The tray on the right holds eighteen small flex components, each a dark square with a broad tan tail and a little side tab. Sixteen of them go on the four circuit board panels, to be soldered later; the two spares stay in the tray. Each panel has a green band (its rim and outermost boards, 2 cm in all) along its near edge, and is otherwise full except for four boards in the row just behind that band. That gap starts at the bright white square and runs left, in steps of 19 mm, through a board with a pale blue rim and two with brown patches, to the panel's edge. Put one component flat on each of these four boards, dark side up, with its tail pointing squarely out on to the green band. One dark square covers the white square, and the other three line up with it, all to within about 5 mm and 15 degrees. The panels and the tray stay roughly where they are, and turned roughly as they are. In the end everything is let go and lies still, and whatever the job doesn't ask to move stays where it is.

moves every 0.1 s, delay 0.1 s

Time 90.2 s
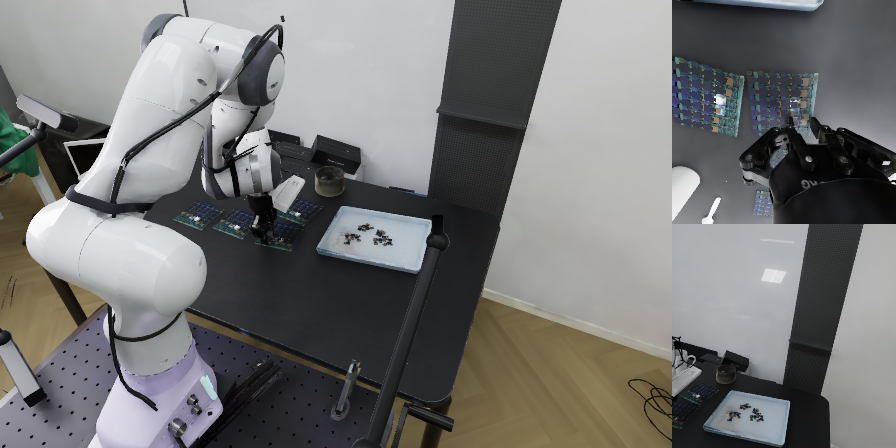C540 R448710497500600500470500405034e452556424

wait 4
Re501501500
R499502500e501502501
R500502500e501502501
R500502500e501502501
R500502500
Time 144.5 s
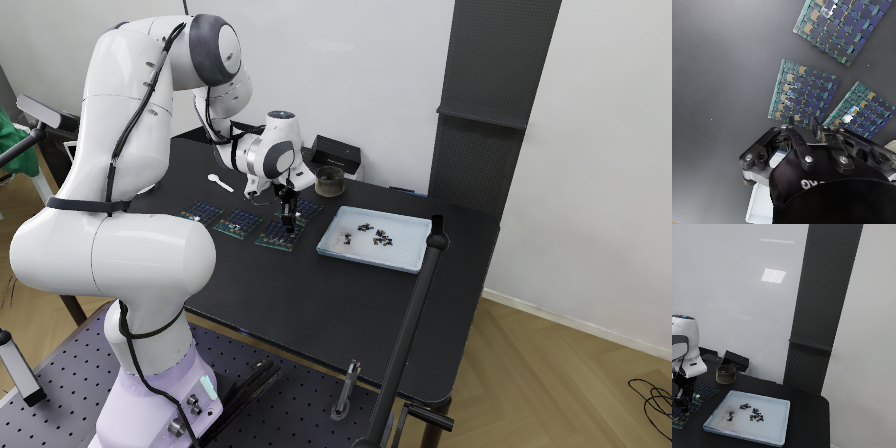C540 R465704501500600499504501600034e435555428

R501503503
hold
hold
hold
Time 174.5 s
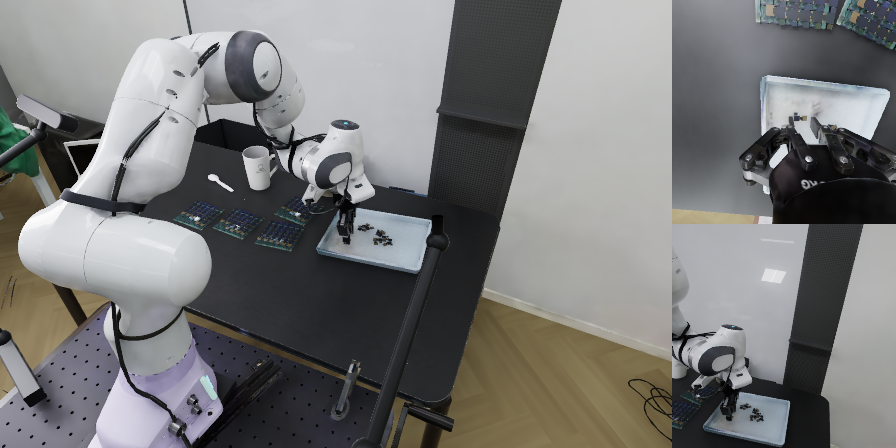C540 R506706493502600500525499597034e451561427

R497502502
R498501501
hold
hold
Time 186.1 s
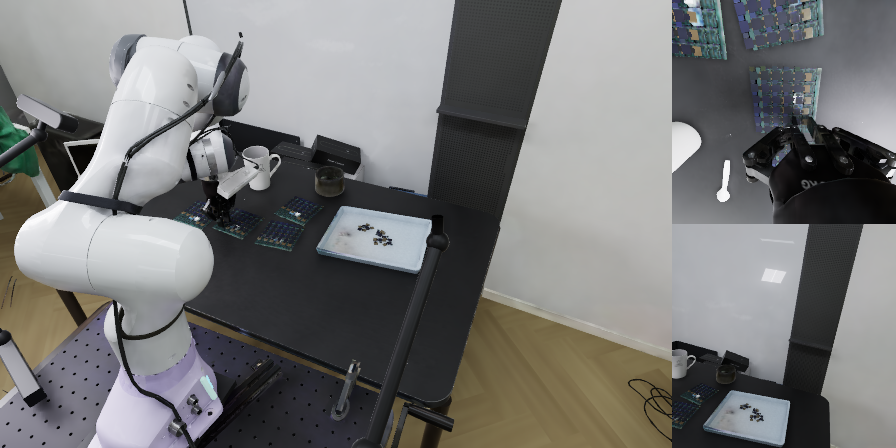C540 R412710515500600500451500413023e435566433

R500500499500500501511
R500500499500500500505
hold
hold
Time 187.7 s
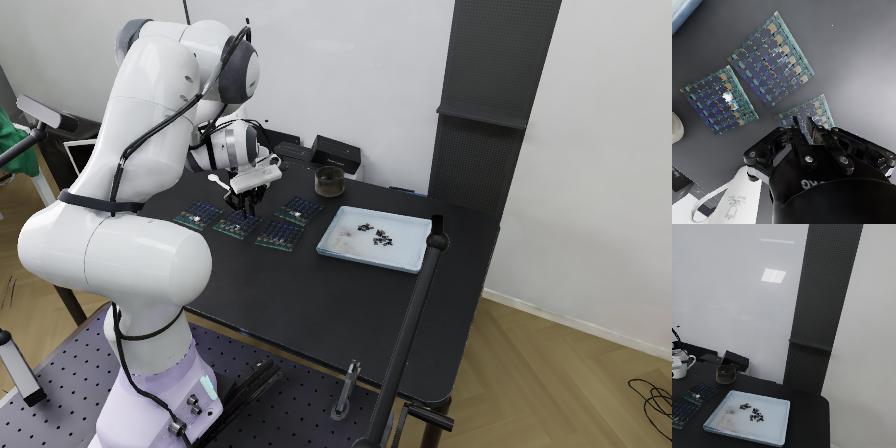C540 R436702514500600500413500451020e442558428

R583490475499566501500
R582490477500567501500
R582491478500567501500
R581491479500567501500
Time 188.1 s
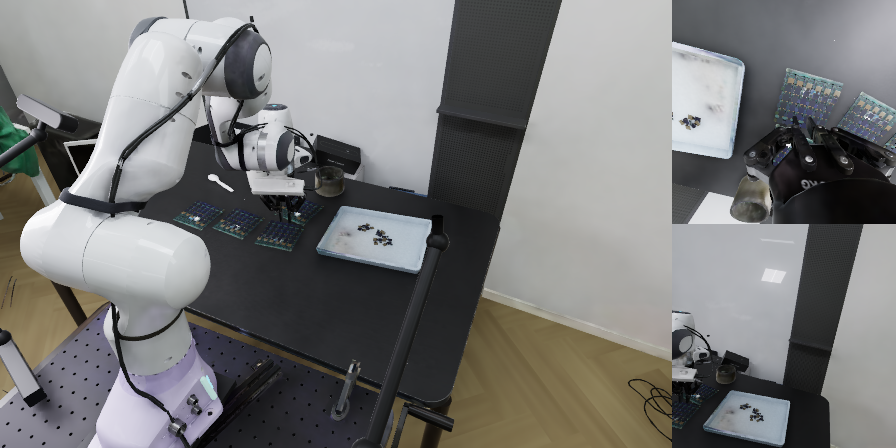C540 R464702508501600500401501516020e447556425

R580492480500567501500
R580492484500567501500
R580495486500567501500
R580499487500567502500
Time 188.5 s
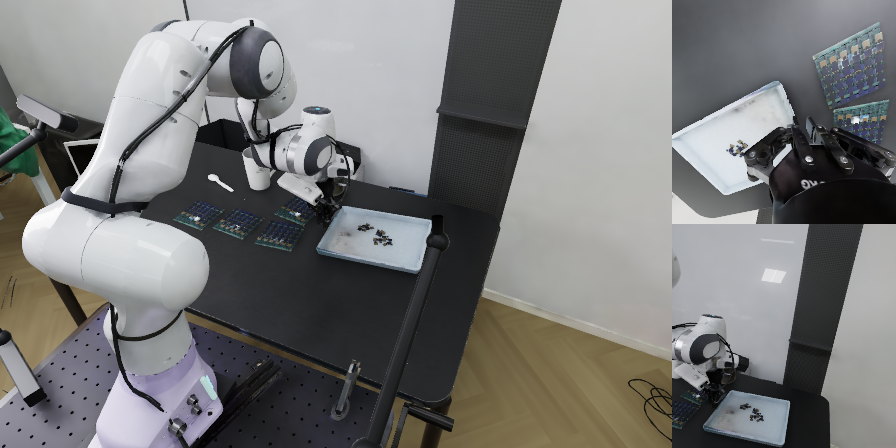C540 R492701501502600501434501576020e453556424

R575506489499563503500
R571511491499560504500
R555514495499548504500
R541516499499538504500
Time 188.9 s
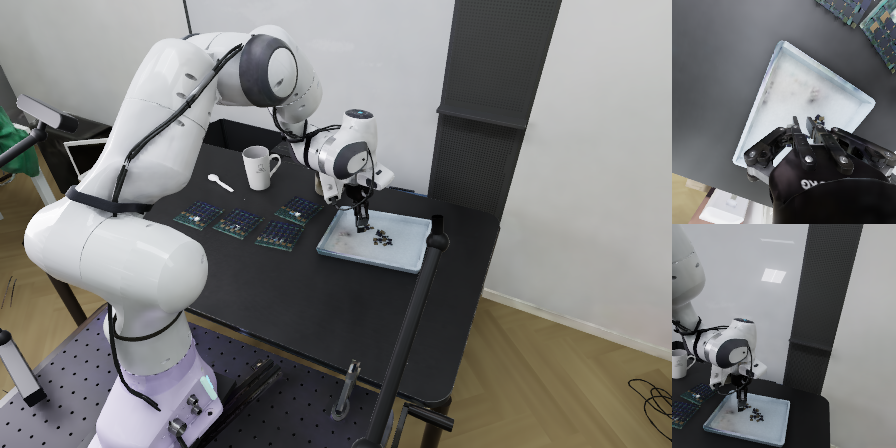C540 R517701494503600501493499600020e458561424

R521514503499525504500
R507511505499515504500
R498507506499508503500
R494505505499504503500
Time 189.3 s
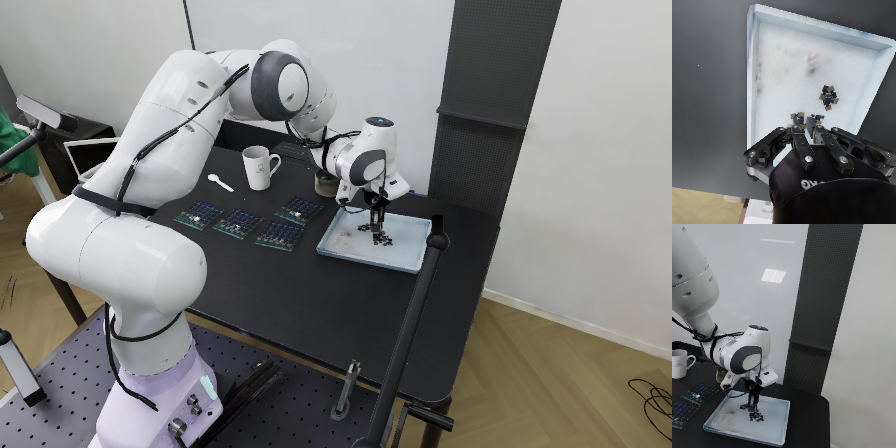C540 R527705493503600501518499598020e462567425

R493502504499503504500
R493501503499502504500
R493500503499502504500
R493500503499502504500
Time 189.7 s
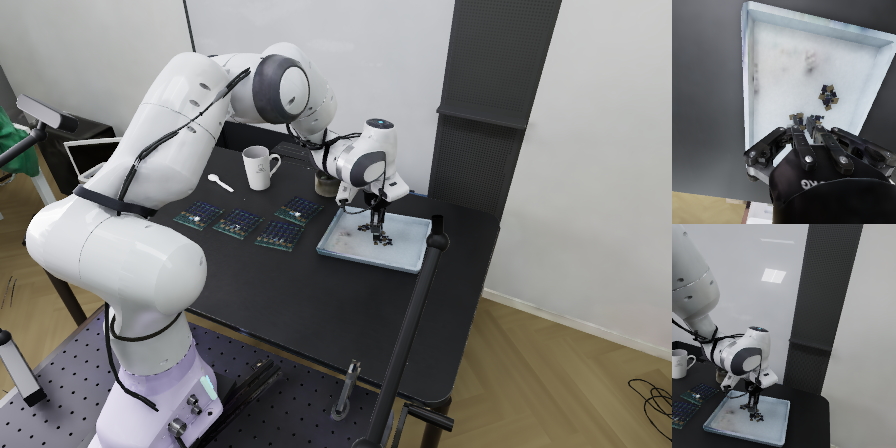C540 R527706494503600501519499598020e462568425

R493500502499502504500
R493500502499502504500
R494499502499501503500
R496499501
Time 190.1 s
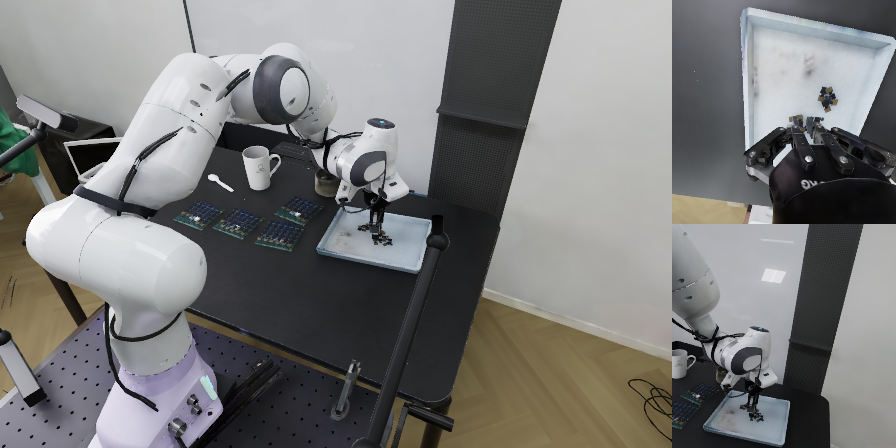C540 R526706494501600500521500598020e462569425

R498500501
hold
hold
hold
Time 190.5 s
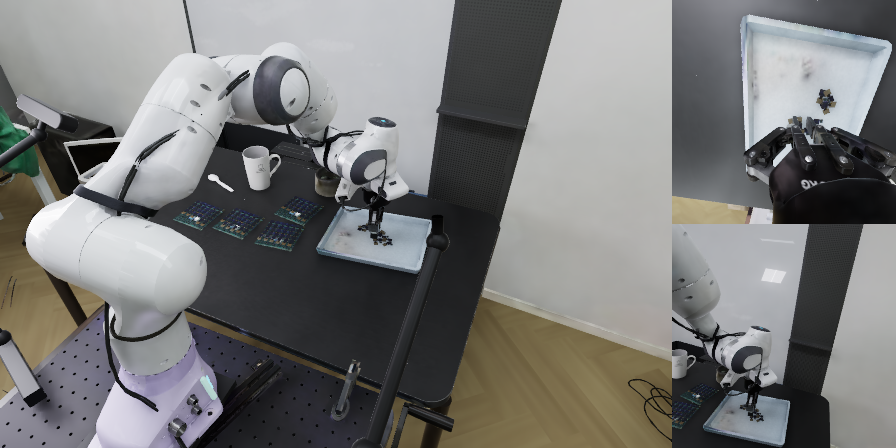C540 R525706495499600500521500598020e462569426

hold
hold
hold
hold
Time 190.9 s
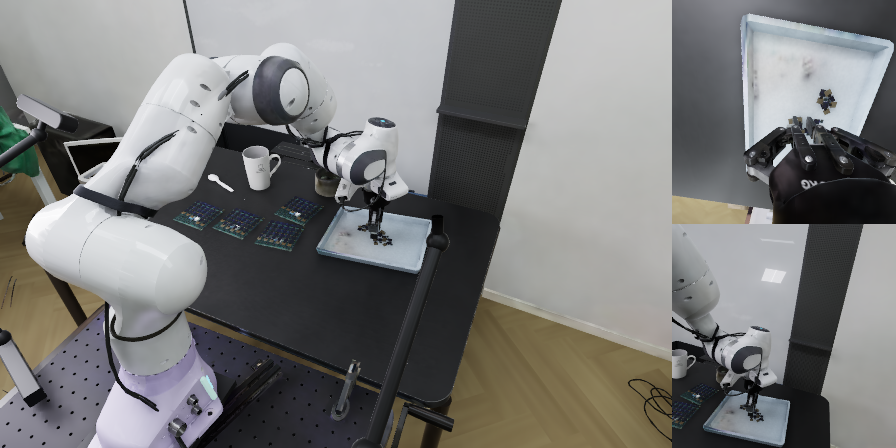C540 R525706495499600500521500598020e462569426

R500504499e501502500
R499512499e504507501
R499516500e505510501
R500514501e505509501
R501509503
R501505504
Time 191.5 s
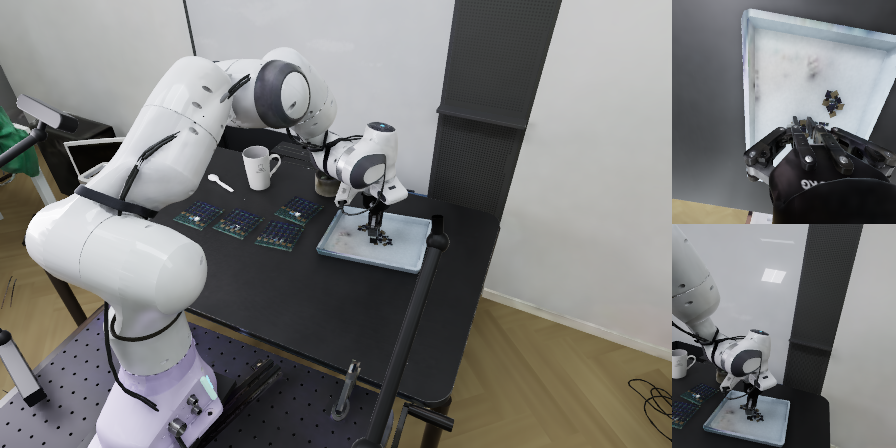C540 R525710493499600498521502598020e462571426

R501502504
R501502504
R501502503
R501502503
R502502501
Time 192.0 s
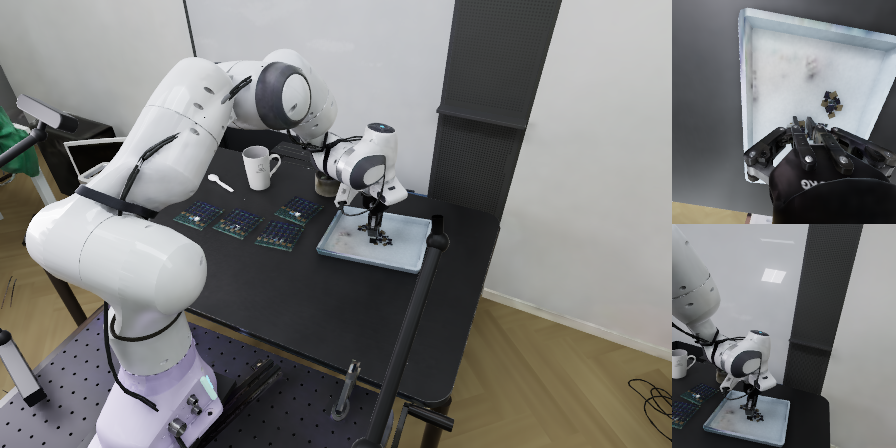C540 R525710494499600499521501598020e463572426

R501502500
R501501500
hold
hold
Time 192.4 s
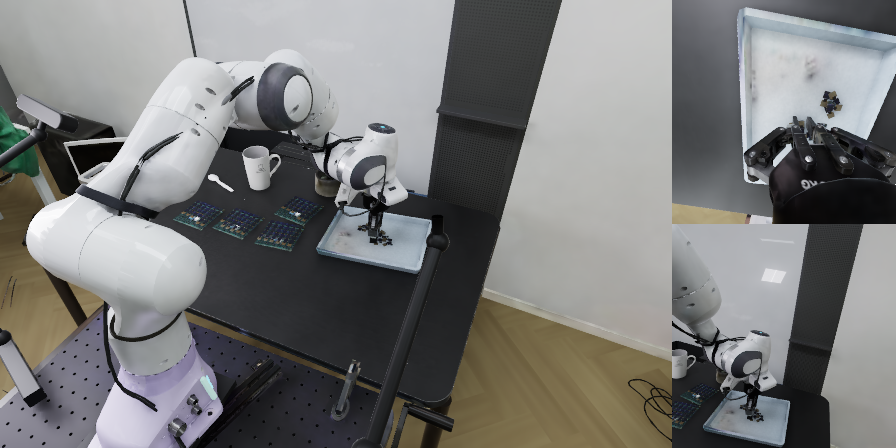C540 R525710494499600500521501598020e463572426

hold
hold
hold
hold
hold
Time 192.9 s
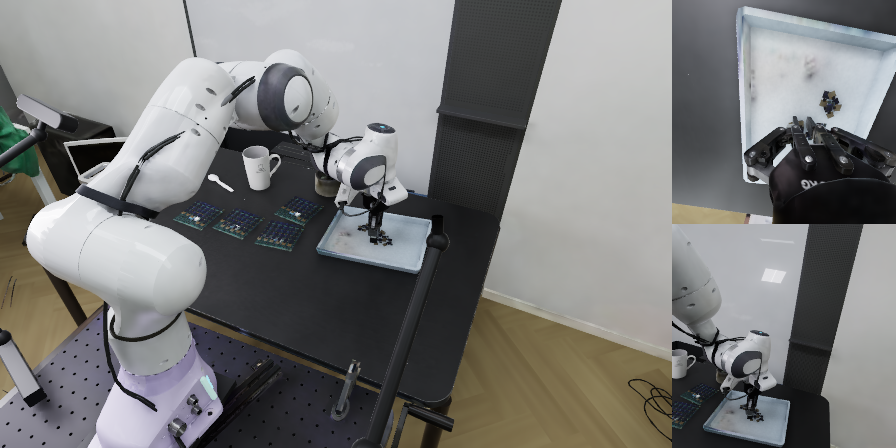C540 R525710495499600500521500598020e463572426

R500502498
R500501498500499500480
R500500498500499500480
R500500499500500500483
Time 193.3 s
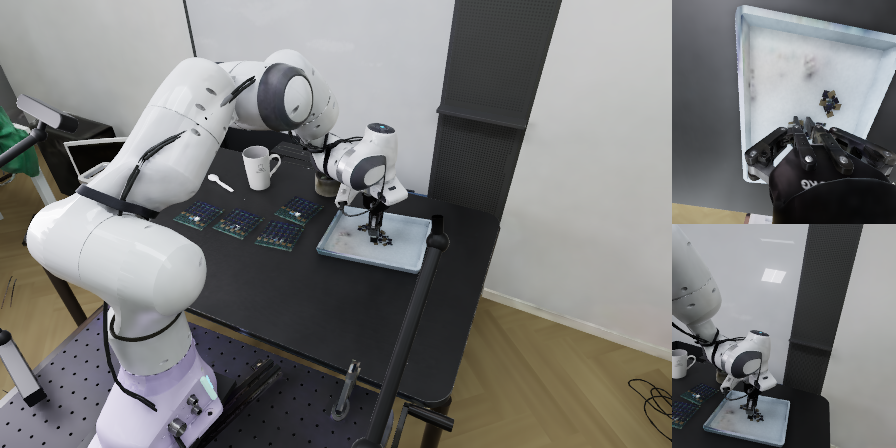C540 R525710495500600500521500598013e463572426

R499501500500500500491
R499500499500500500491
R499499499500500500491
R499497499
R499494499
R499490499
R499486499
R498484499
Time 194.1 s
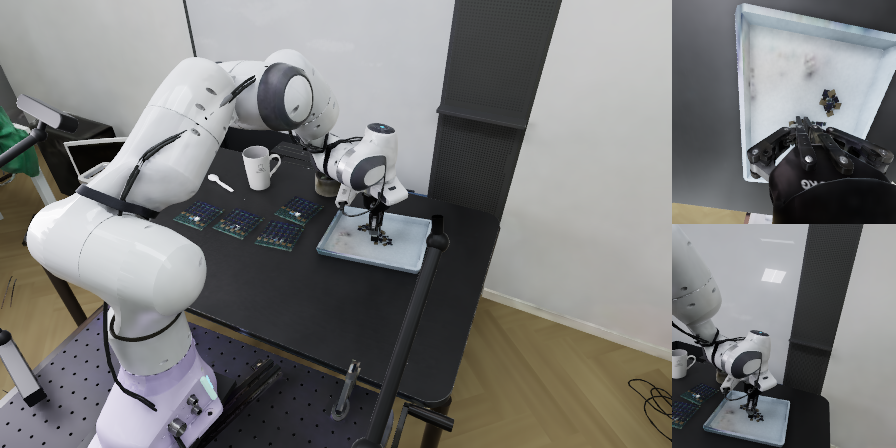C540 R525710495500600500521500598009e463571426

R497483498
R497483497
R497484497
R496485496
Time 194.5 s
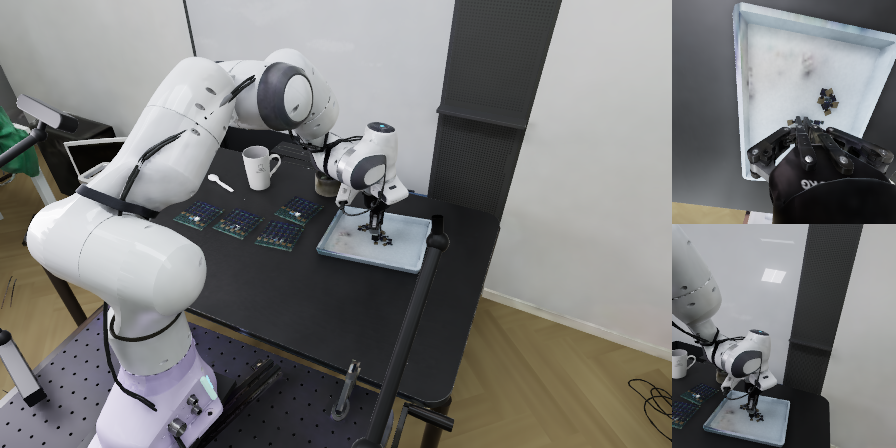C540 R526709495501600501521499598009e463571426

R496486496
R496486495
R496486495
R496487495
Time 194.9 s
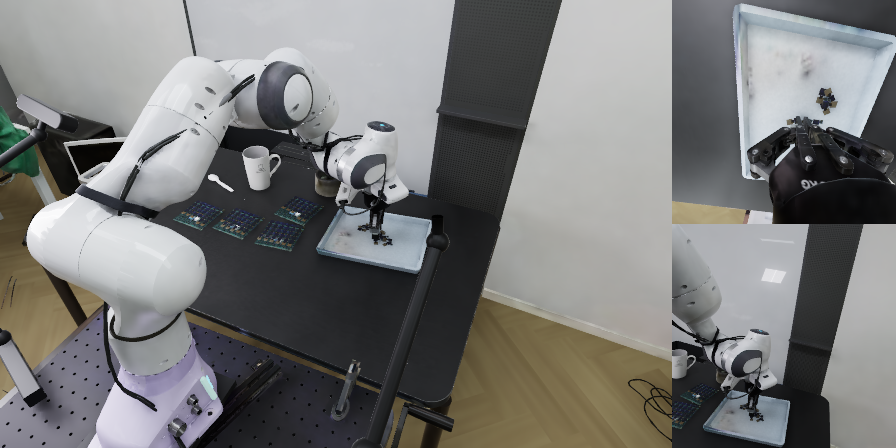C540 R526708495501600501521498598009e463570426

R496490495
R496495496
R497499497
R499501498
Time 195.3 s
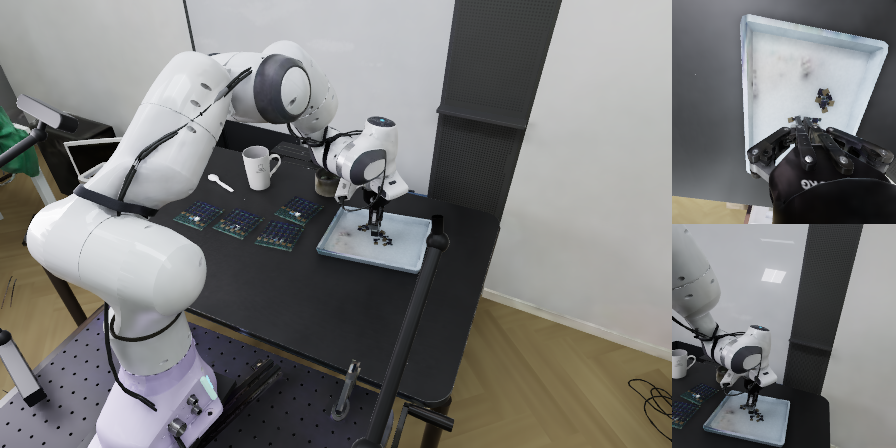C540 R525705495500600501521499598009e463568425

R500502499
R501502500
R502501501
R502501502
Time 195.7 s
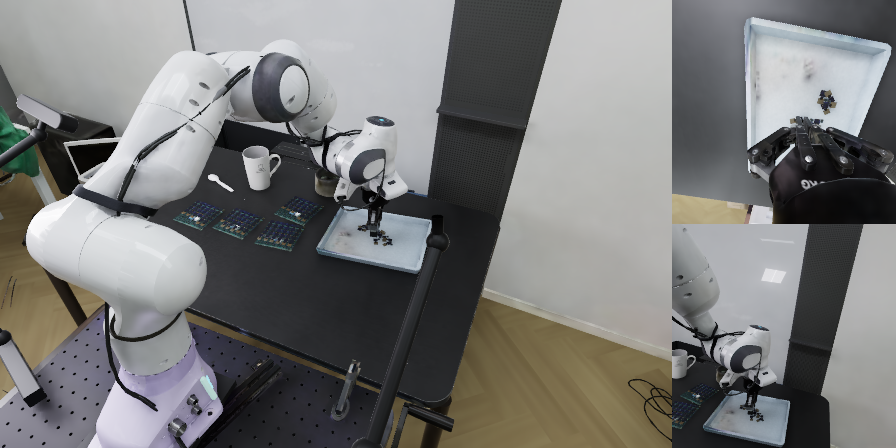C540 R524705494500600500521500598009e462567425

R502502502
R501502502
R501502502
R501502502
R501502502
R501500502
R500498502
R493495503500497500491
R485491504500495500491
R465488507500489500491
R447484508500483500491
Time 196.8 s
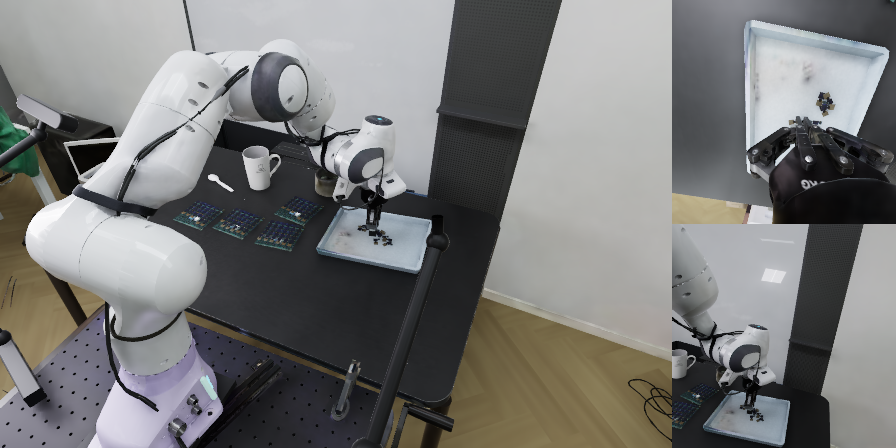C540 R523705495500600500519500598009e461567425

R425484508500477501491
R411484508501473501491
R405487508502471500491
R404489507502470500491
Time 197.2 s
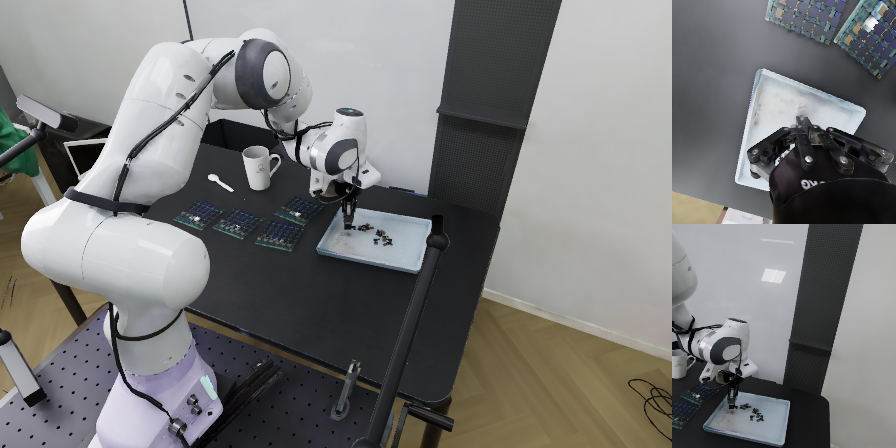C540 R502702501499600498497502600009e453562427

R405491506502469500491
R407492506503469500491
R408492507503469500491
R409493508503469500491
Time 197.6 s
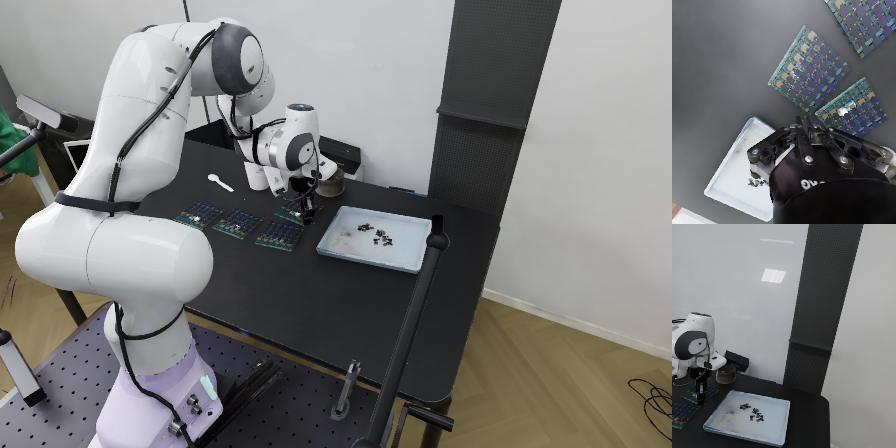C540 R473702505499600497468503595009e442557427

R409493509503469500491
R410493511504469500491
R410495511504469500491
R410498512503469501491
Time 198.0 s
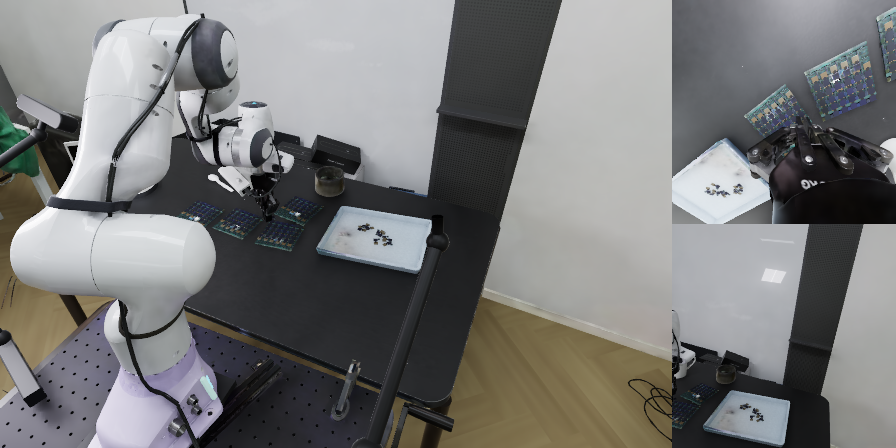C540 R444702509500600497441503580009e432555428

R415503512503471501491
R420507515503472501491
R437513515503477501491
R451518515502482501491
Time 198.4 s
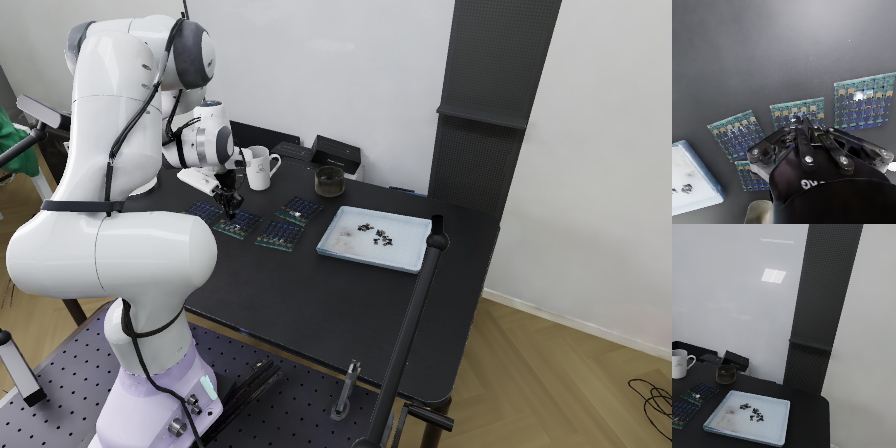C540 R417702512501600498420502560009e423556429

R472518512502488501491
R486515511502492501491
R495511509502495501491
R497507509502497502491
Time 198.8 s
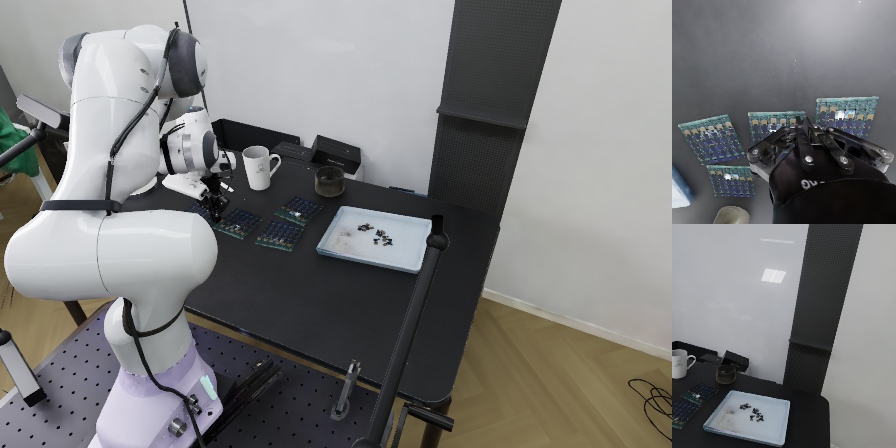C540 R408706514501600498414502551009e418560431

R497505508502497502491
R497504507502498502491
R498503507502498502491
R498502506502498502491
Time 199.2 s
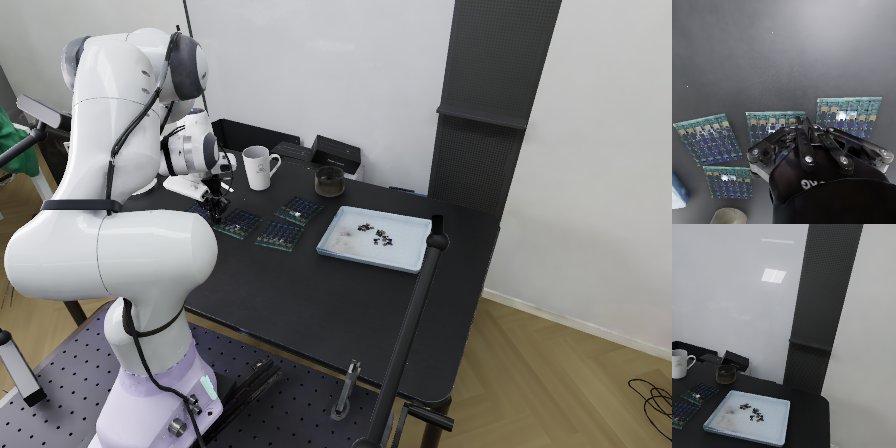C540 R408708514501600498414502550009e418562431

R498502506502498502491
R498502506502498502491
R498501506502498502491
R498501506
R497501504
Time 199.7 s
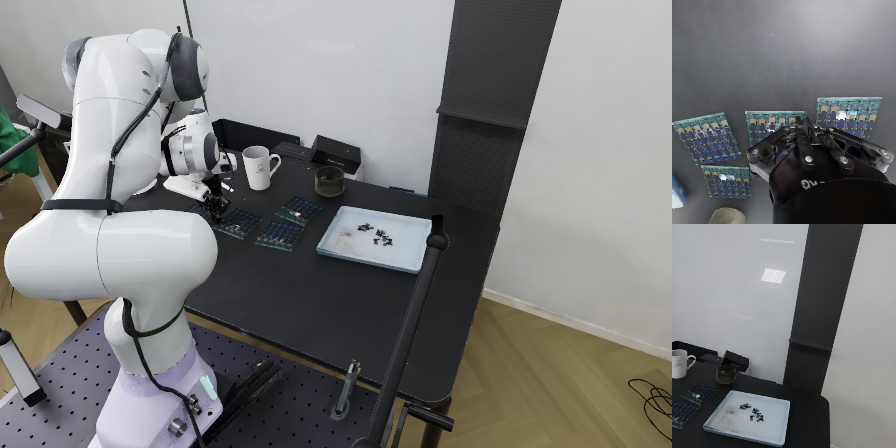C540 R408708515501600498413502550009e419562432

R498501503
R498501501
hold
hold
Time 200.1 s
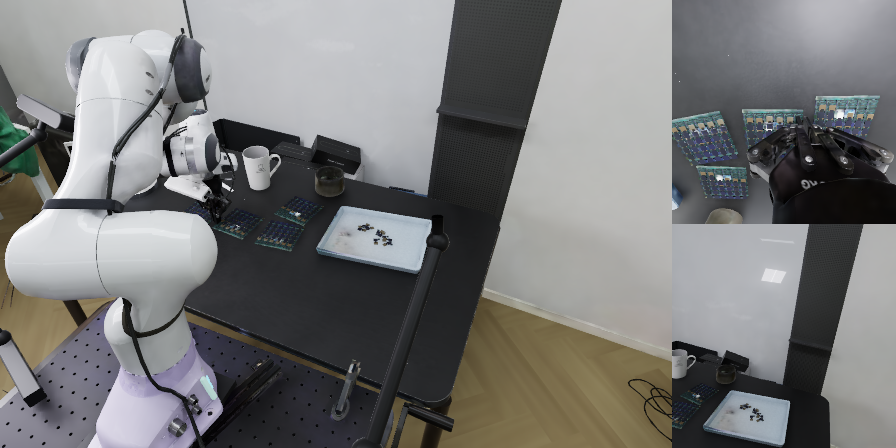C540 R407708516500600500413500549009e420563432

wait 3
R501502499e499501500
R501505499e498504501
R501507499e498505502
R501507499e498505502
R501505500
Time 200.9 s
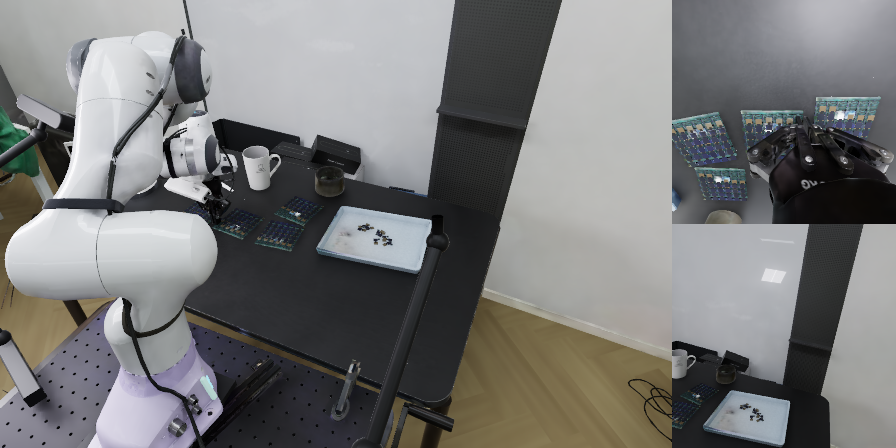C540 R407709516499600500413500549009e420563432

R501502501
hold
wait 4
Re498501500
Re499501500
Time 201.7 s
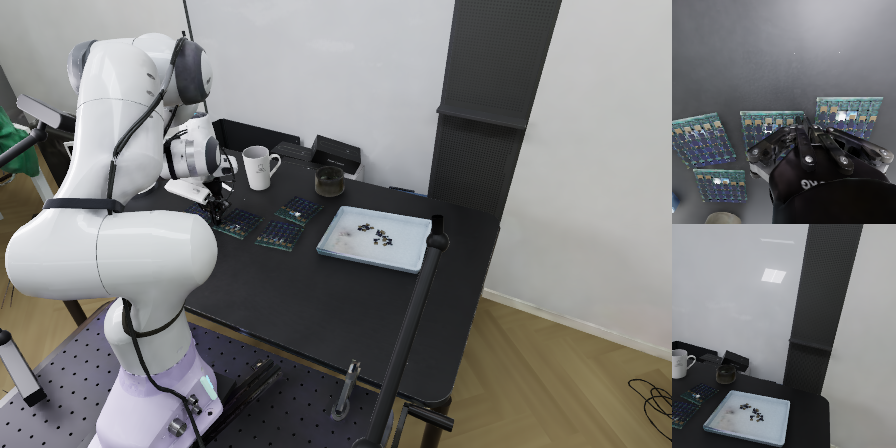C540 R407710516499600500413500549009e419564432

Re499501500
Re499500500
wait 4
R500500500500500500523
R500500500500500500523
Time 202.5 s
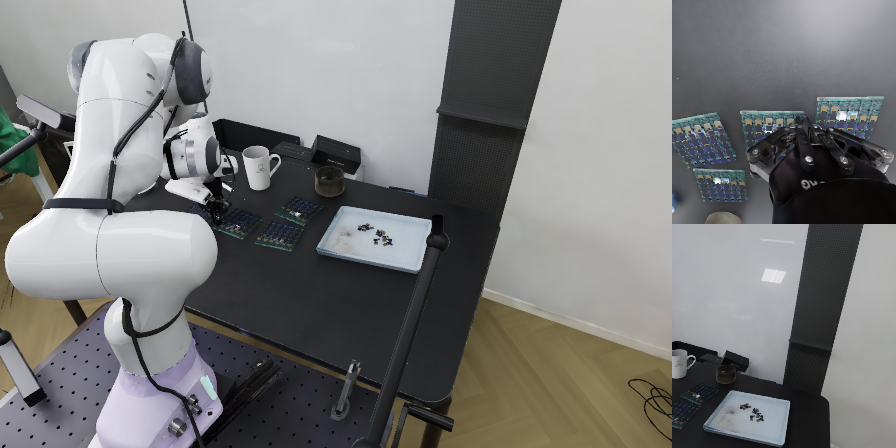C540 R407710516500600500413500549009e419564432

R501500500500500500522
R500500500500500500513
hold
hold
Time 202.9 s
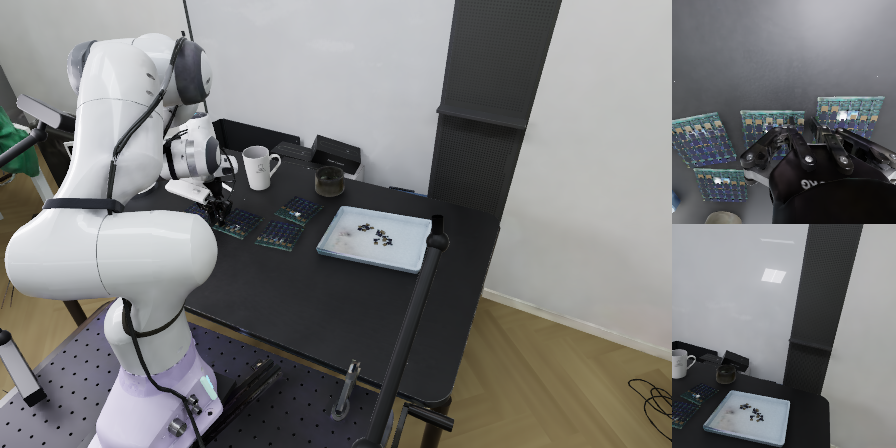C540 R407710516500600500413500549032e419564432

hold
R500497500
R501494500
R501487500
R501481499
R509474496499502500500
R516470493499504500500
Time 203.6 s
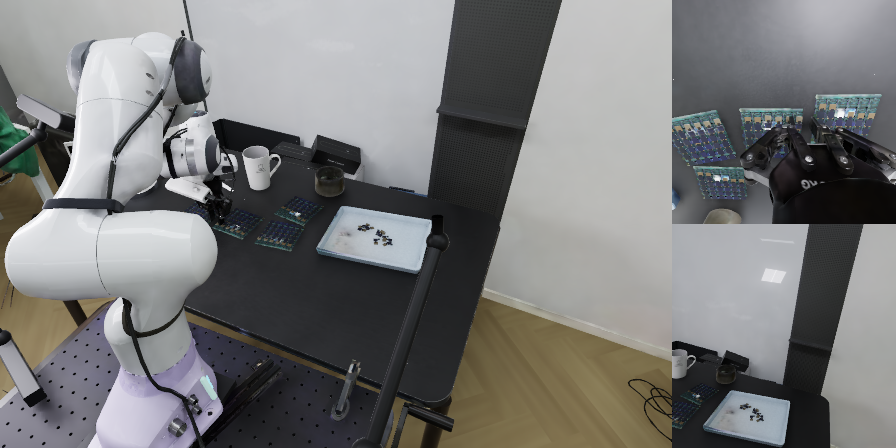C540 R407709517500600501413499549032e420563432

R537471486498509500500
R554474479497514500500
R573481473497519500500
R585486470497522501500
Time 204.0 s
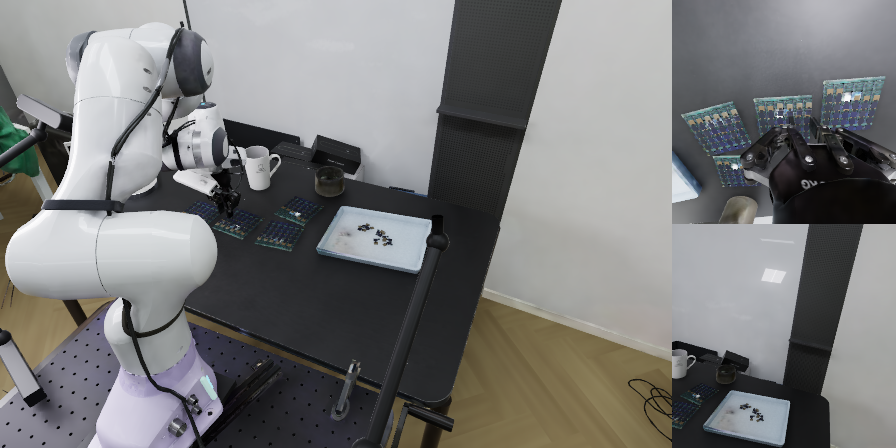C540 R417703518500600502417499556032e422559430

R590489469498525501500
R590490470499526501500
R588491472500526501500
R585491473500526501500
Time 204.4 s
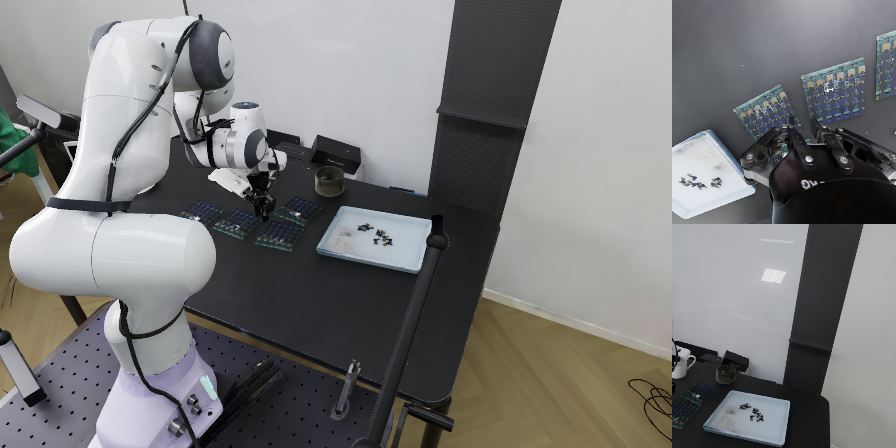C540 R447702511501600500433501574032e433556428

R583492474500526501500
R583492475500527501500
R583493476500527501500
R584493478500527501500
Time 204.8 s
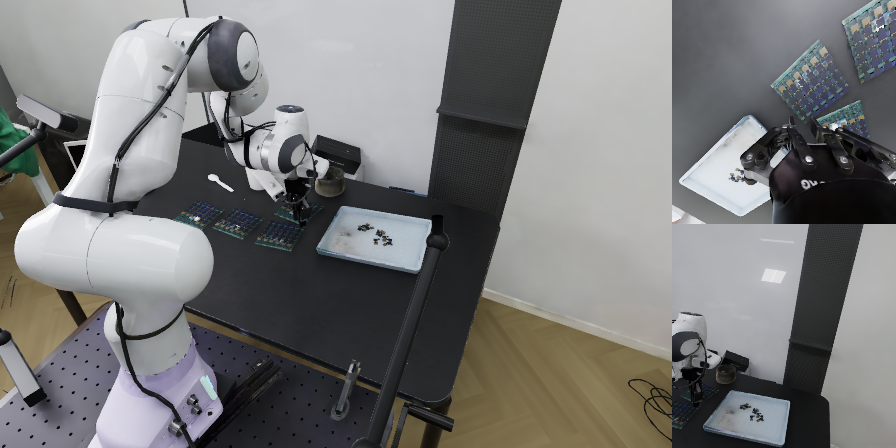C540 R475702504501600500454501589032e443555426

R584496480500527501500
R584500482500527502500
R580507484499525502500
R576513486499524503500
